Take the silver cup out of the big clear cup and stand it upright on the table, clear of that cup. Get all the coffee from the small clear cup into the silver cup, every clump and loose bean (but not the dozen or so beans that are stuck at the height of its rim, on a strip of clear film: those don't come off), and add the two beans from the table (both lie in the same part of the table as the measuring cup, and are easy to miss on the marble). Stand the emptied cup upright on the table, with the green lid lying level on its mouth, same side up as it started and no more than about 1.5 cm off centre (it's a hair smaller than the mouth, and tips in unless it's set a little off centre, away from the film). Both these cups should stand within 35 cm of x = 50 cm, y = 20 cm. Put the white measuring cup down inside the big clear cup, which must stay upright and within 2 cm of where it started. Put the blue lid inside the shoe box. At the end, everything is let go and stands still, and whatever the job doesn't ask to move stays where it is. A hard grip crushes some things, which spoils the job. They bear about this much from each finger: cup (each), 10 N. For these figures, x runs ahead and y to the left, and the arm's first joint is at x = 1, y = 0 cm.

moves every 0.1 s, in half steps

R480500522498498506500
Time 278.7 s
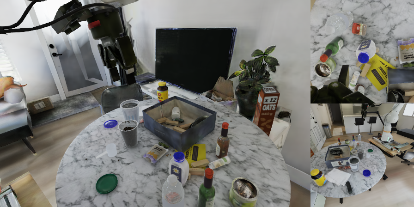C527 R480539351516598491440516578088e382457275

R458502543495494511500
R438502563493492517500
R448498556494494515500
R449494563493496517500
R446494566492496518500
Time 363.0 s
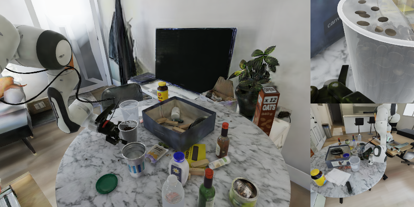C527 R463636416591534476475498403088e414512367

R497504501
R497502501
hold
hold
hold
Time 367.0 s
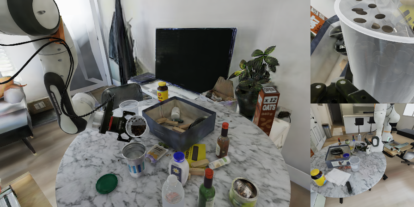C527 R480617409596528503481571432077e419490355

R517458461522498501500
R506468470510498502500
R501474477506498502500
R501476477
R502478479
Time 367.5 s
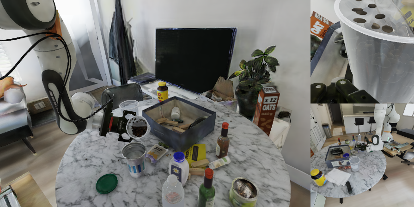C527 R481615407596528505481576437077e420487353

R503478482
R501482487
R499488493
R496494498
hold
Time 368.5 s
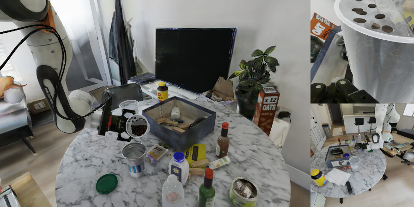C527 R481612405596528506481576438077e418483350

R501506503
R501506503
R501506503
R500496500517502496500
R500484496533502495500
R499474491545500491500
R499464482550500489500
R498456475554500486500
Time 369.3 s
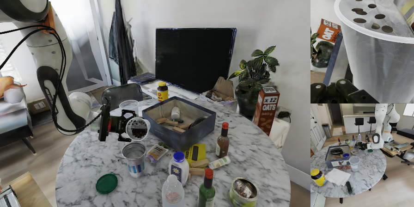C527 R482611405596525510482588457077e418483351

R495448472554500486500
R493442471554498486500
R492438468552498485500
R492438468549498486500
R491440466549498486500
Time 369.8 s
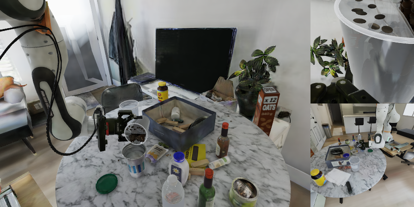C527 R481606401598514516488599488077e417482350

R492444468544498489500
R492446468540498489500
R493450471533498490500
R494452473529498488500
R493456475526498490500
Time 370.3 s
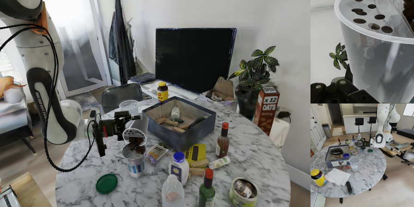C527 R481601397598506518492599512077e416482350

R493458475524498491500
R493460475521498492500
R493462475518498493500
R493462475517500492500
R491462475517500492500
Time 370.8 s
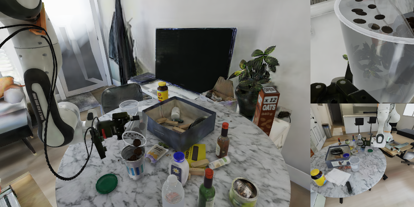C527 R480598395598501519494597525077e415482350

R491462475516500494500
R490464474516500494500
R490464472516500494500
R488464471516500494500
R488464471516500494500
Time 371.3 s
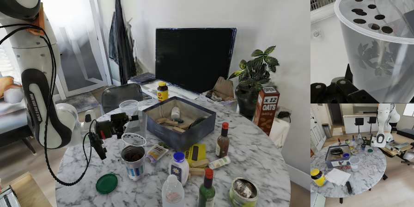C527 R480596392598497519496593536077e415481350

R488464471516502494500
R488464471517502492500
R489464469518502493500
R487464468518502493500
R488466467518504495500
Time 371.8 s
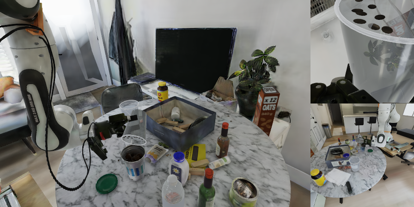C527 R480593390598492520497588547077e414481350

R488466467518504495500
R488466467518504495500
R487468470511506494500
R488472473507506494500
R488476477502506496500
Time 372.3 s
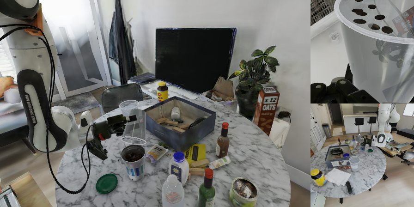C527 R480591388598490519498584554077e414481350

R490478478500504496500
R490478478499504497500
R490478478499504497500
R490480483
R494486489
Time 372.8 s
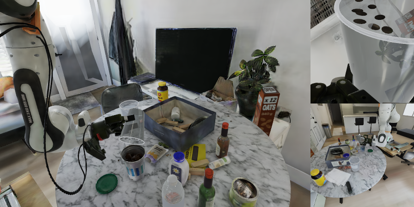C527 R478589386598488518500584555077e413480349

R499490493
R501496498
hold
R502504501
R502504501
R502504501
R502504501
R502504501
R502504501
R502504501
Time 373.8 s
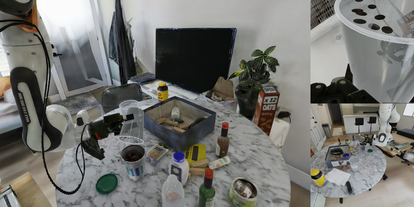C527 R478588386598488517500584555077e413479348

R502504501
R501504503
R501504503
R501504503
R502512516484500502500
R505522528470500504500
R507530540457500508500
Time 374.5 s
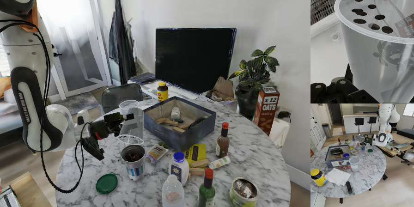C527 R478589386598490517501589546077e413479348

R509534550452500510500
R512536553450498511500
R513534556449496513500
R513534551449496513500
R513532547449496513500
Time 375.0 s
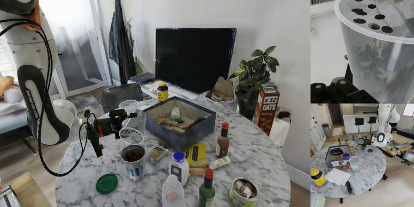C527 R479595393599502517496599516077e414479347

R511532544449496513500
R511532544449496513500
R510532542449496513500
R510532537450496511500
R510532533448498510500
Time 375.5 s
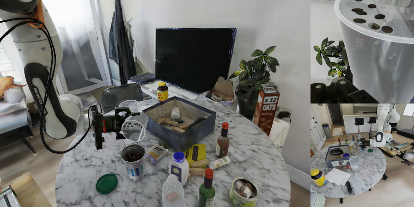C527 R480601400598513516490598482077e416479347

R509536525447498512500
R508540523447500512500
R508542523449502513500
R498548525449502513500
R488552528450502511500
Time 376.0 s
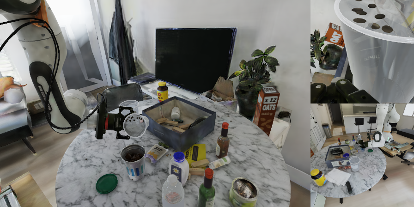C527 R480605403597523510485586450077e417480348

R479556528451502512500
R472558529451500512500
R467560531451500512500
R467558531451500512500
R466556533451500512500
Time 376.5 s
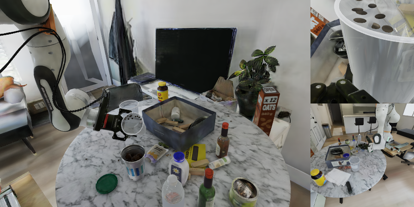C527 R475613406595531501480564426077e418485352

R468556534452500510500
R468556534450500509500
R468556534450502509500
R469554532451502507500
R471550533452502505500
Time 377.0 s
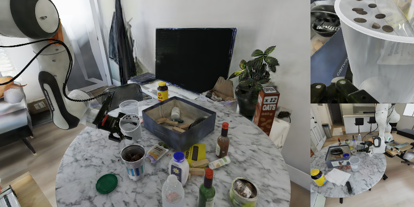C527 R469622410592537490476536410077e417493357

R471548533451500503500
R469548532451500503500
R469546530451502503500
R472544529455502503500
R478536525465502500500
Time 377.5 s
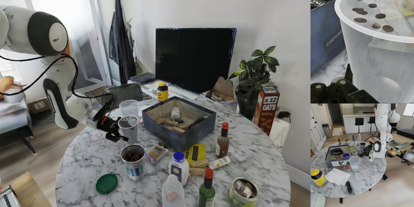C527 R464629414591537480476506403077e416503363

R487534520479502498500
R493530512489502495500
R496526509495502496500
R497522507
R499520508
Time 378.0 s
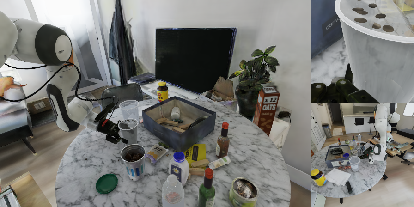C527 R463634415590537477476499403077e416509366

R499520508501502494500
R499516508501502494500
R499510508501502494500
R499506508501502494500
R499504508
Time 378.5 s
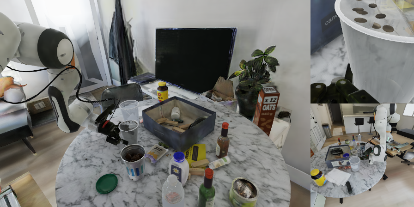C527 R463636415590536477476498403077e416511366

R497504507
R498504506
R498504506
R498504504
R501504503
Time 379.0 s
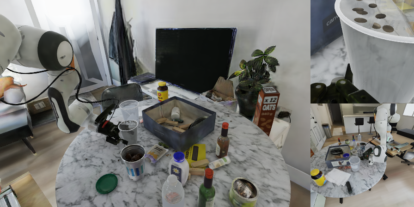C527 R462636416591534476475499403077e415513367

hold
hold
hold
hold
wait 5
R500502500502500501511
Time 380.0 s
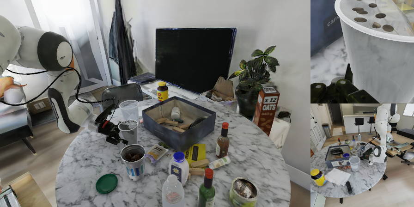C527 R463636416591534476475499403078e414513367

R500502500502500501511
R500502500502498501509
hold
R501492503
R501492503
R501492503
R501492503
R501492503
R501492503
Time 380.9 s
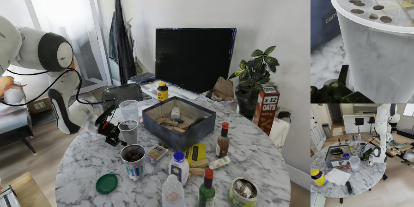C527 R463638416591534476475499403088e414514367

R501492503
R499494502
R500496500
hold
R499498497
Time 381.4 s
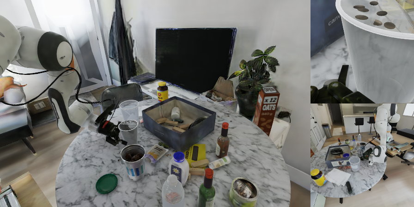C527 R463637416591534477476500403088e414513367

R499500497
hold
hold
hold
hold
R476492505
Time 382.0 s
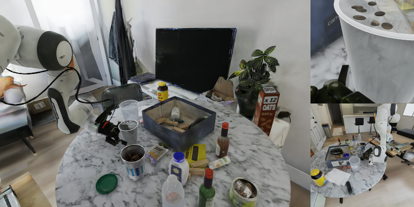C527 R463637416591534477476500403088e414513367

R454484511
R435474515
R423466517
R418460513497504497500
R416460507495506496500
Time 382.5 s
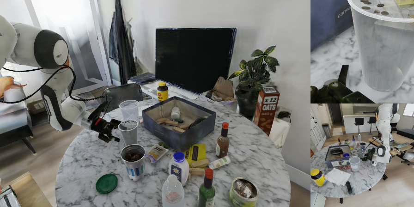C527 R451634420591537481479501402088e411510367

R439430500501514507500
R464400493509520519500
R486378481515526530500
R497368466518526538500
R496392437519524543500
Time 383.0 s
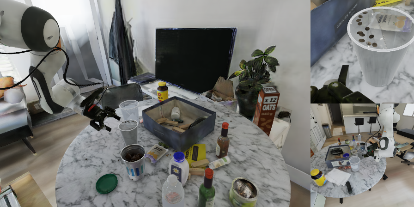C527 R445617422583551476468507406088e413496360

R492418412518522545500
R487452418512516533500
R483476408510514528500
R477492403512514529500
R472500403512514529500
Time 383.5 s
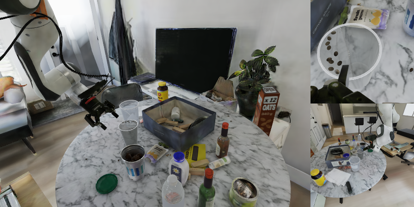C527 R444610409568569475458509410088e418477344

R474502398516516529460
R478500395518518529460
R478500404517518527460
R478504404517518527460
R478510405518520529463
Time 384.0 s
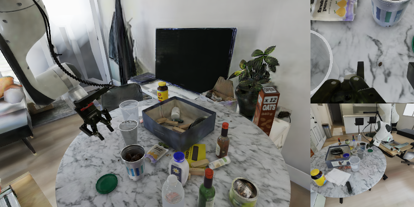C527 R442612392553582478449509414050e418467331

R479512417517518527473
R482522420519518528482
R483530423519518528492
R486532431517518527500
R488538432517520527500
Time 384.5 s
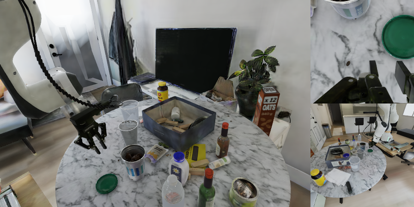C527 R438619376535592483440508420028e417462322

R490544437519520528500
R491546444518518525500
R496552444519518526500
R497554446519518526500
R495558450518516525500
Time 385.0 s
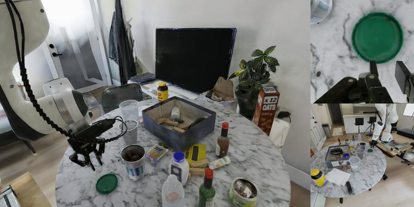C527 R436627363518598491432506427028e422462319

R499548467511512520500
R500546476508512517500
R504542486509510515500
R507540490508510512500
R512538492506508511500
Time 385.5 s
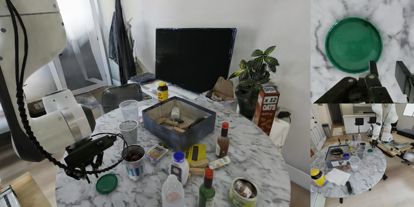C527 R433632354507600496428502431028e430465320

R516536498505508509500
R520534504505506509500
R521532507506506507500
R523532508506506507500
R524532506505506504500
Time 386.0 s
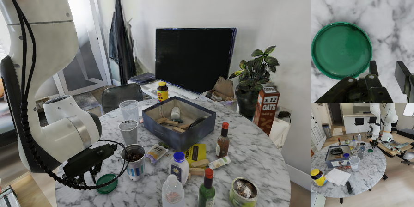C527 R431635351501600499426500433028e435468321

R525532508505506504500
R527528514
R527524518e525526522
R527520523e517522522
R527518523
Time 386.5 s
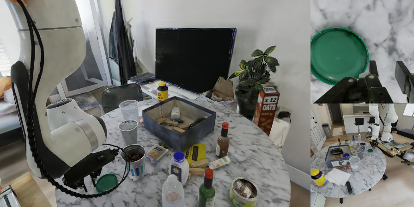C527 R431637349499600500424499435028e439470322

R525518522
R525516522
R522516520
R515512515
R508508508
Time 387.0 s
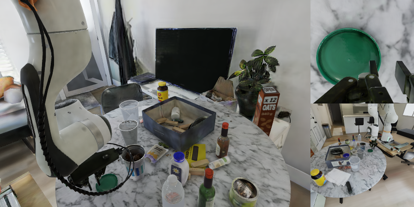C527 R434639352500600501424501435028e440472324

R502504501
hold
R499496497
R501494498
R501494498
R501494498
R501494498
R501494498
R501494498
R501494498
R502504501
R502512501
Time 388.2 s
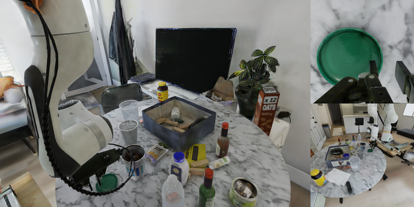C527 R434639352500600501424500435028e441473325

R502520501
R505526504
R504532506
R505536509
R503538508
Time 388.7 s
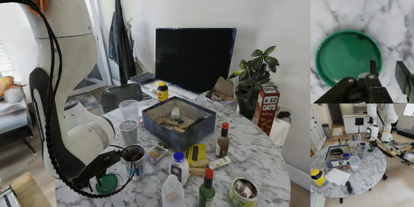C527 R434640352499600501424500435028e442474324

R503538508
R501534507
R503528508
R504524506
R504520506
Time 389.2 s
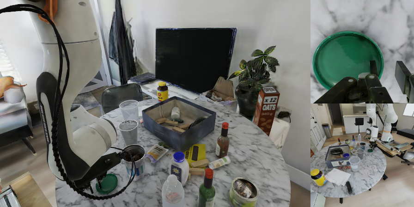C527 R434643352499600501424500435028e445476325

R504520506
R504518506
R502518505
R500514504
R499508502
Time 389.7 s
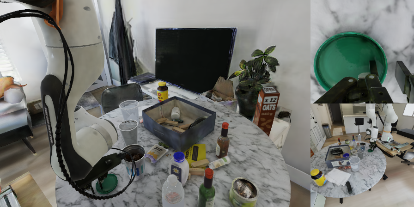C527 R435644353500600501424501435028e446478326

R499504502
R500504500
R500504500
R500504500
R500504500
R500504500
R500504500
R500504500
R500504500
R500504500
R500504500498498499472
R500504500498498499472
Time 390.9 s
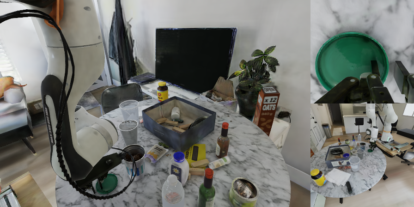C527 R435644353500600501424501435020e446478326

R496504498497498501476
R492506494497498501484
R496506494497500501495
R496506494
R496506494
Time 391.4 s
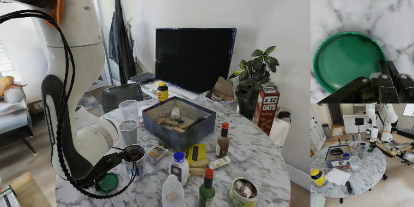C527 R435644354500600502424501435004e446478326

R496506494
R496506494
R496506494
R496506494
R496506494
R496506494
R496506494
R496506494
R496506494
R496506494
R496506494
R496506494
R496506494
R496506494
R496506494
R496506494
R496506494
R496506494
R496496494
R496486494
R496476494
R496466494
R498420504498504499496
R501376513500510500496
R502334520503514499496e302350369
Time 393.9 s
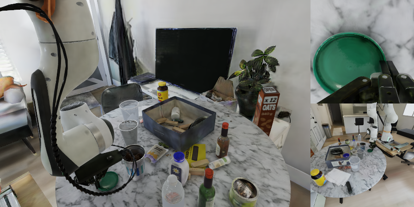C527 R435642356498600498422498438004e442475326

R503344512503512497496e316362371
R504318506506514496496e205358371
R515390465501504494496e335398403
R522374449495508491496e256400404
R521350446495512491496e210412380
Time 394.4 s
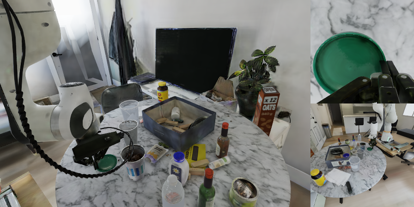C527 R434627365496600502418498442004e427463316

R521368446495510491496e235426392
R518338458497514492496e206440365
R513356460499512493496e238456374
R509332473503514493496e228474352
R504360480506508492496e275488370
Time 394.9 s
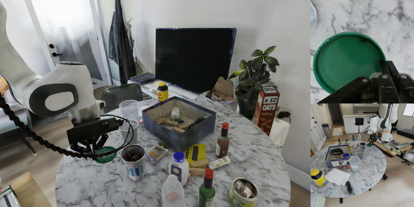C527 R436611363496600497414495450004e401456306

R508350492507510490496
R512350498507512490496
R513342506508516492496
R514332517509522495496
R510326526509524495496
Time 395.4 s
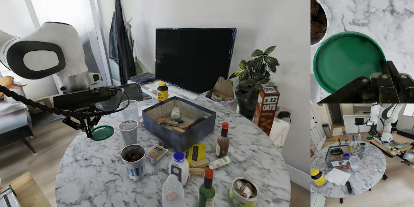C527 R438586366499600496410498456004e375457290

R513348551510528498496
R518374575508532497496
R524436582505530498496
R525490583502526501496
R524532582501520503496
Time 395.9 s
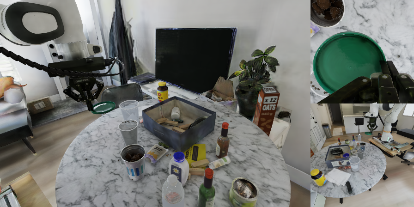C527 R440570378502600499404502472004e371459290

R519534563503514503496
R522542566505512504496
R524546571506512502496e595482556
R527554579506514501496
R520542565506510501496
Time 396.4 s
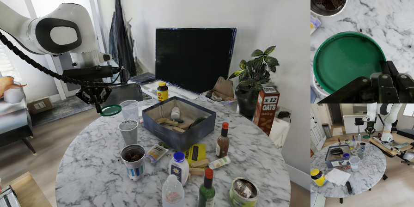C527 R442579389501600498402500480004e386456301

R521546568506512502496
R524548571506512501496
R526554581504514500496
R518544564506510501496
R516548568507512503496
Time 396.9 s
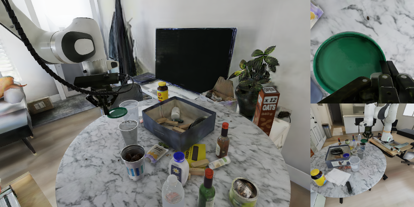C527 R445587399502600498401501486004e405456310

R519552571507512503496
R520556576506514502496
R514548565505510504496
R510546559504510506496
R508540551505508504496
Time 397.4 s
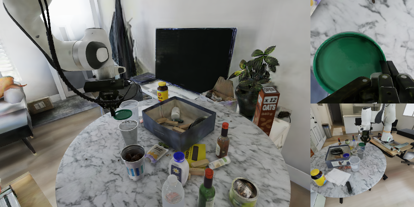C527 R448596410501600499400501493004e424461316

R509536545504508502496
R507530540504506500496
R507526534
R508520527503502499496
R508516523
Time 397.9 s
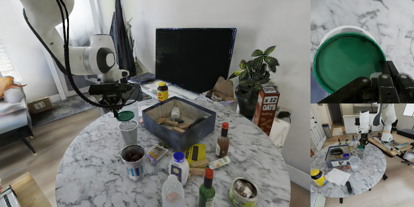C527 R449601416499600499400499497004e432466320

R508514521501502498496
R507514518
R507514518502502496496
R506510511
R506506507
